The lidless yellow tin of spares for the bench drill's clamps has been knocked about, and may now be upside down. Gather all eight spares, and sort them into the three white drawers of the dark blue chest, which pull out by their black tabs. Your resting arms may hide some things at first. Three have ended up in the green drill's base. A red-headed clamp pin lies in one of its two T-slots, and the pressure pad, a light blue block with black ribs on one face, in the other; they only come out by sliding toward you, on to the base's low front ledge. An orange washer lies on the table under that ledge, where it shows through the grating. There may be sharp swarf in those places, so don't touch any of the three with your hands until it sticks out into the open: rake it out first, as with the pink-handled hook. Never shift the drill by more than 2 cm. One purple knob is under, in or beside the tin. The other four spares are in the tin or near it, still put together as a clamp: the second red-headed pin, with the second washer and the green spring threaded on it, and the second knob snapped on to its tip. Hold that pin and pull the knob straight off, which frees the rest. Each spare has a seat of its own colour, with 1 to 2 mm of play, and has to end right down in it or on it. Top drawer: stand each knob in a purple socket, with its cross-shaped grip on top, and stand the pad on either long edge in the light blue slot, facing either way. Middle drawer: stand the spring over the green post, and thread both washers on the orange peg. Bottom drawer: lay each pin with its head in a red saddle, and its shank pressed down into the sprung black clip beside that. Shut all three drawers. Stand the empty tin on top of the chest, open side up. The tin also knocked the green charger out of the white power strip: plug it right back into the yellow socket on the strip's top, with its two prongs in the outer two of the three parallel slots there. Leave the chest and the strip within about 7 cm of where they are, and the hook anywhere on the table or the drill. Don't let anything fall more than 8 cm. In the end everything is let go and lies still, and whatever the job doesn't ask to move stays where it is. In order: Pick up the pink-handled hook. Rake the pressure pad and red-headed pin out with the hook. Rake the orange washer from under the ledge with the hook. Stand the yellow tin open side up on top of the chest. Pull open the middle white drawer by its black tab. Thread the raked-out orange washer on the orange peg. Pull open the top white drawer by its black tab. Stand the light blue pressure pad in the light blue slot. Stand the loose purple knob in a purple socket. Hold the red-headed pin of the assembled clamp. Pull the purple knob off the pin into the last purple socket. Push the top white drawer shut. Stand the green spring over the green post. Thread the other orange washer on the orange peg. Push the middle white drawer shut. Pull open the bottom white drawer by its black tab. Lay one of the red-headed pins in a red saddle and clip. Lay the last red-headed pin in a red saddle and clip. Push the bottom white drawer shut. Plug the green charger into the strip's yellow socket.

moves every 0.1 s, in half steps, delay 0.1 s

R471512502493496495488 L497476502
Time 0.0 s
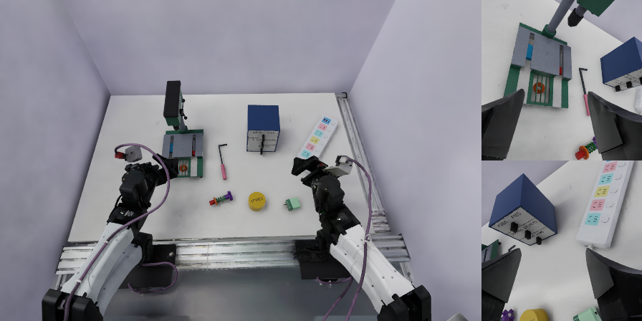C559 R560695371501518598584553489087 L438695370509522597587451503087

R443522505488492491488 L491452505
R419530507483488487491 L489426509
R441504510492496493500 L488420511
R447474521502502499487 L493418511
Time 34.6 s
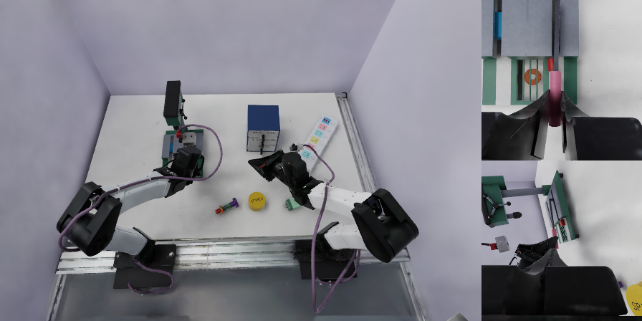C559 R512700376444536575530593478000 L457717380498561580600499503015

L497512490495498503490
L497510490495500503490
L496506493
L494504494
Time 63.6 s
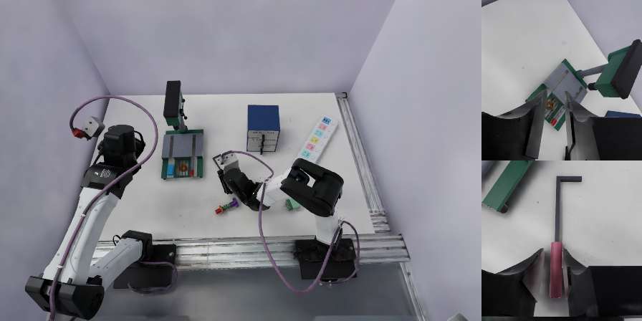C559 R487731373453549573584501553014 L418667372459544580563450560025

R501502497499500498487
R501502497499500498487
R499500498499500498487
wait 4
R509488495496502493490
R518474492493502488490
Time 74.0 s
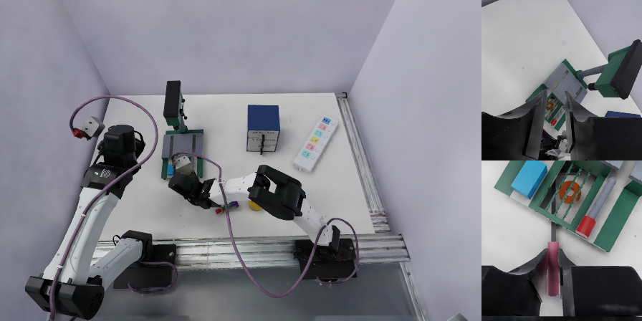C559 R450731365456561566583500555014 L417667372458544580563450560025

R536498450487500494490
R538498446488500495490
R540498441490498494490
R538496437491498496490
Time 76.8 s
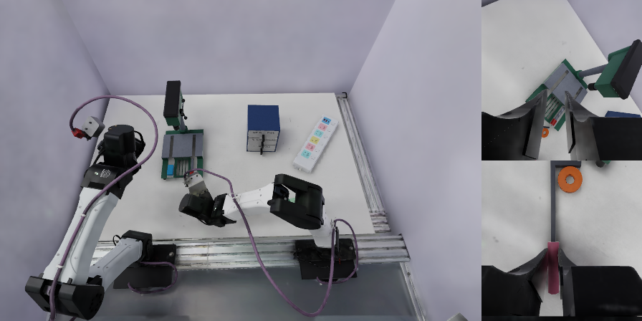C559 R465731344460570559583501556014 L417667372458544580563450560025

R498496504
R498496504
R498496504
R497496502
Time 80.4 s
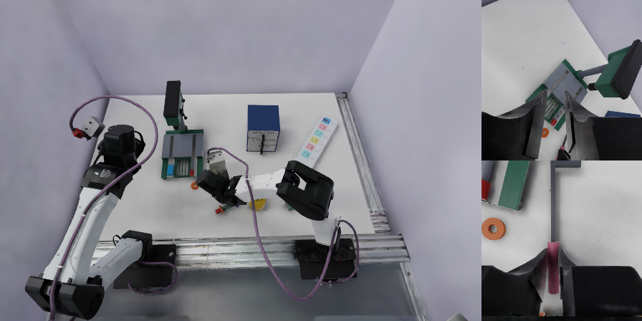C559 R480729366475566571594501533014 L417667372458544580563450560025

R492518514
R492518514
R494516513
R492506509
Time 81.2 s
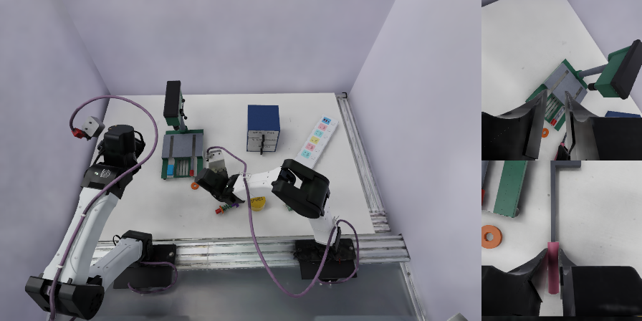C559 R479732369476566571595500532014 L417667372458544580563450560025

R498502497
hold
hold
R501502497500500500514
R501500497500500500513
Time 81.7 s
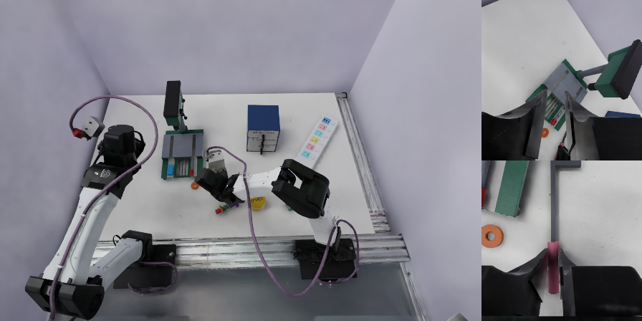C559 R479732369475567570595501532014 L417667372458544580563450560025

R501502497499500498512
hold
hold
hold
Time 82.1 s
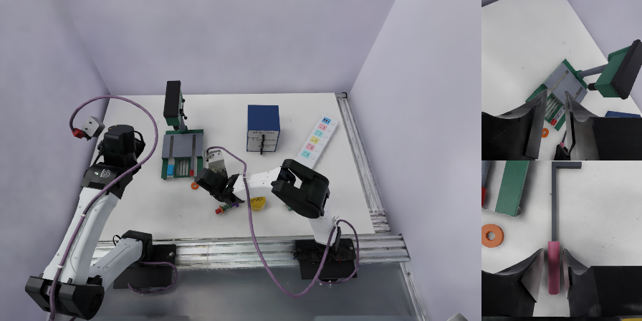C559 R478732368475567570595501532027 L417667372458544580563450560025

hold
hold
hold
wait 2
R504480491
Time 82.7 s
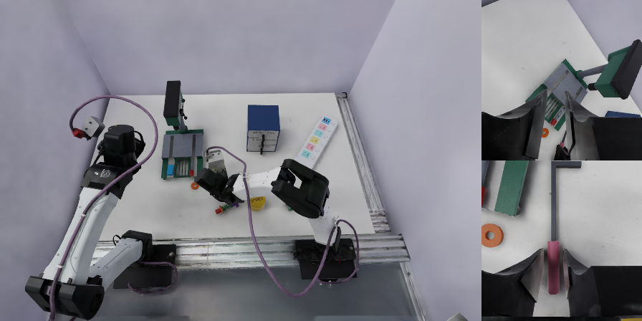C559 R479732368476567570595500532027 L417667372458544580563450560025

R505458481
R521448481 L527514494493506499507
R534436483505506504500 L553528488487514501507
R545428486506508506500 L577540481480518502506
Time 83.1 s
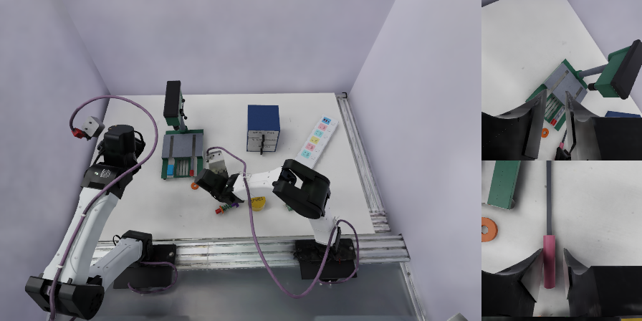C559 R480729367477569569595499532027 L419668372460544580564451559031

R546448488505508504500 L565538481481516504500
R572470489502512499500 L558538476481512504509
R589484491501514495500 L554536474481510504509
R610486490501518495500 L567540471480512505507
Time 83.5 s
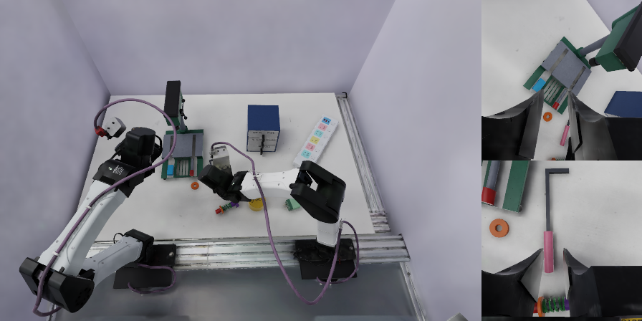C559 R485722365476567570595502530027 L431675371468552579571459557040

R588480496502516496500 L554530474483510503500
R590476504503518498500 L551530476483510503509
R594478507503518498500 L551528473481510504509
R613484500502520496500 L567532471480514505506
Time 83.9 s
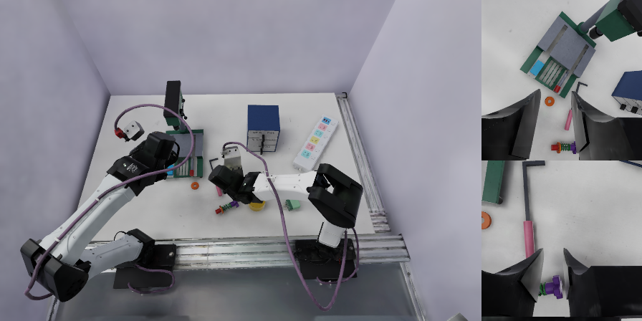C559 R495718364480567571597502525027 L441681368474559576577465554049

R597486500502516496500 L555528476484510504500
R592482500502518496500 L551530476482510505508
R594486499502518496500 L552530475482510505508
R611490497501520493500 L568534473480514505507
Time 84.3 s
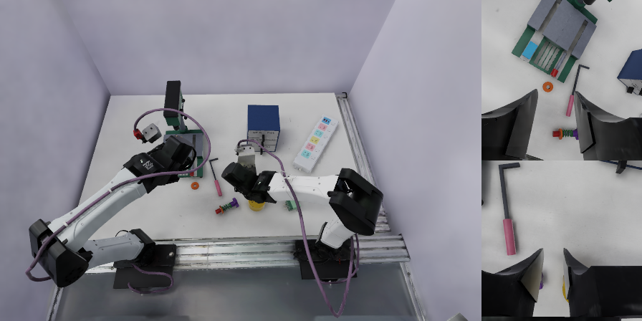C559 R505714364483567572598503520027 L451686365479566572582471550057

R596494498503516494500 L554528474484512504500
R595490497503516494500 L553530472483512503509
R597494496501516493500 L558530472480514502509
R612494494500518491500 L576536468476518502506
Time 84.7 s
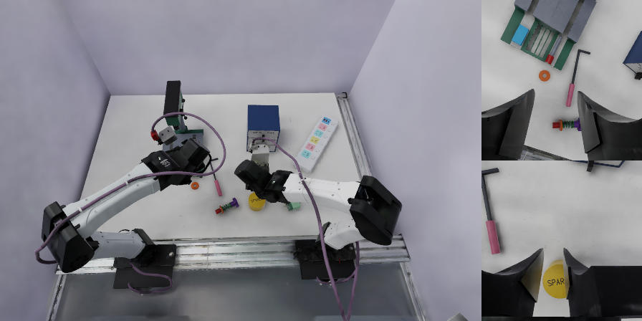C559 R516711364488567574599504513027 L461691363482570569586477546065

R594496495500514491500 L564532471479516503500
R592498491500512491500 L562534467478516501508
R593502489499512489500 L562532467478516501508
R608504487496514489500 L576536464474520503507
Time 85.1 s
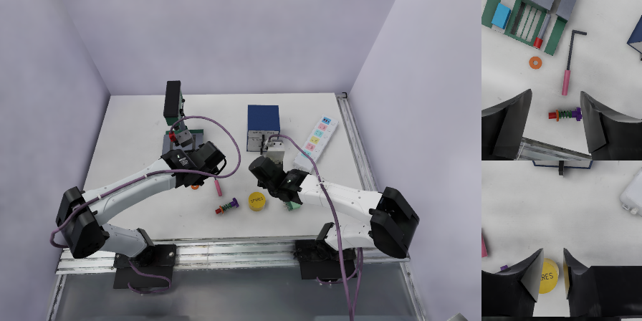C559 R528707365493566575600505505027 L471696361486576564590482540073

R589504486496510489500 L562532467478518501500
R586506485496508489500 L561534465476518502509
R587510483493506488500 L562532463476518502509
R600510482491508489500 L579536462474522503506
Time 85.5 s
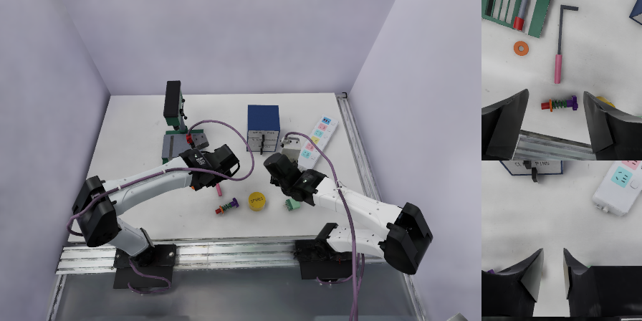C559 R539703365500564576600504497027 L481701358491581558593486534082

R581510481492504491500 L563532464477518504500
R576510480492502491500 L559534462475518505504
R577516477490502490500 L560530464475520505504
R592514480490506490500 L574534460473524506500
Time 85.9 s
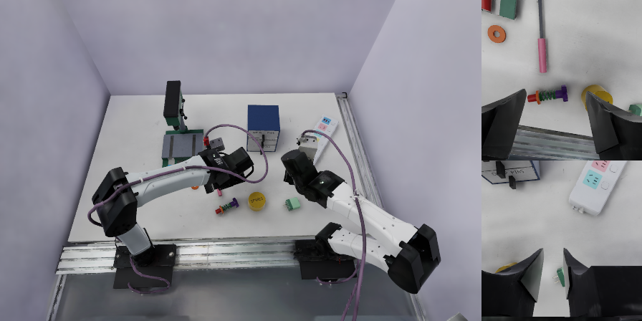C559 R551700365505564577599504491027 L492707356494586551595490528085

R572516482491502492500 L557532458476522507500
R540522482491496492500 L553534456474522508500
R511532482489490493500 L556532457474522508500
R503534485489490493500 L566532458473524506500
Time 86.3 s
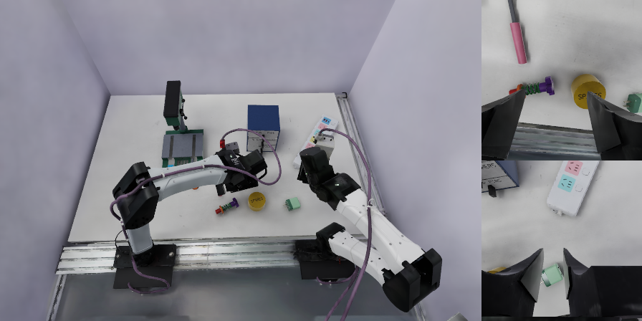C559 R560697364508564577599504486027 L502712354498590544598493520085

R501532486492492493500 L554530458476522507500
R504530486492494493500 L540528457477520508500
R503526489494496497500 L530520460480518509500
R501514495 L532516463480518509500
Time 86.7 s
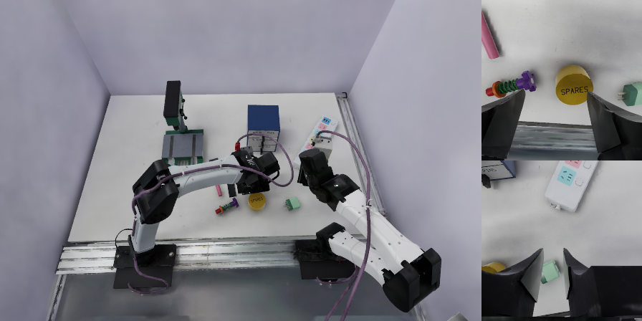C559 R560701363508567574599501489027 L512717351500593537599494513085

R500504500 L525518463482516508500
L518516462482514508500
R499498503 L510512465484512509500
R500496504 L509510467486512508500
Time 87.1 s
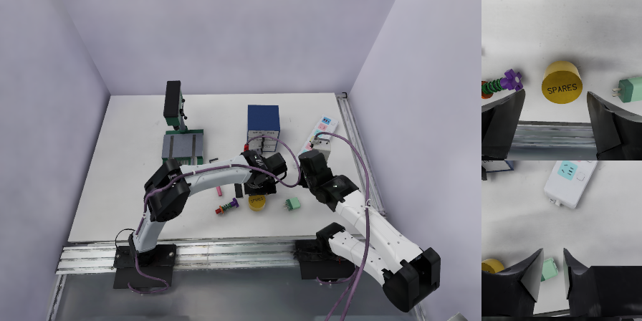C559 R560702362507568573600500490027 L517719350501594533600496509085

R500496504 L509508467486512508500
R500496504 L506510467486512508500
R500496504 L507510468486510508500
R500496504 L501506469488510507500
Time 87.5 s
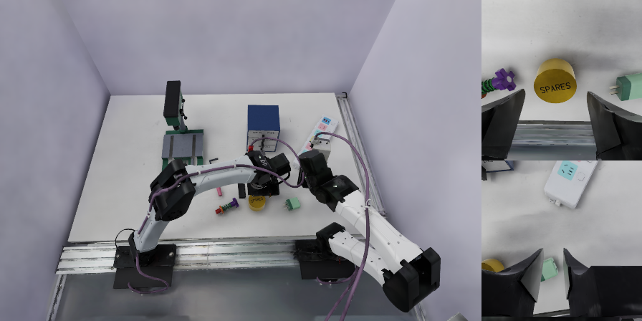C559 R560702362507567573599500490027 L519721349502595530600496506085

R499496503 L498504471489508509500
L493500472491506508500
L491500473491506508500
L491502473491506508500
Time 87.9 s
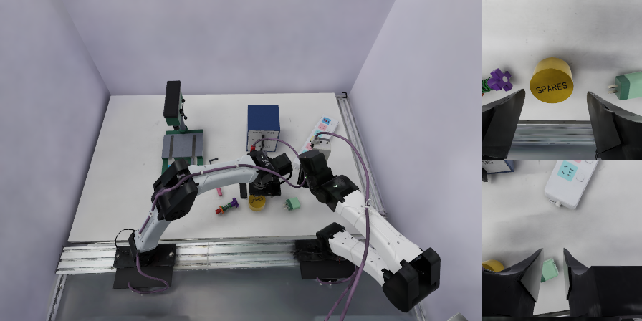C559 R560702362507567574599501490027 L520721349502596530600496505085

L490502474491506508500
L493502476492506507500
L494500485496504505500
L496500493
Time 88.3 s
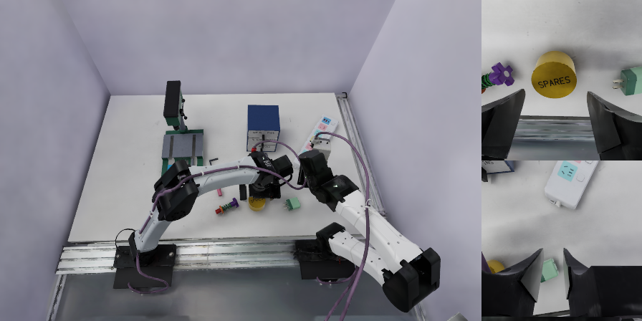C559 R560702362507567574599501490026 L519721346500597526600500502085

hold
hold
hold
hold
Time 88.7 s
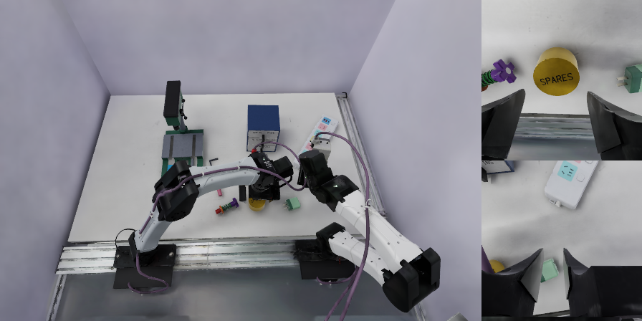C559 R560702362507567574599501489027 L519721345499597526600500502085

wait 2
L502516508
L500530512
L501540513
L500544512
L494538510
L492534509
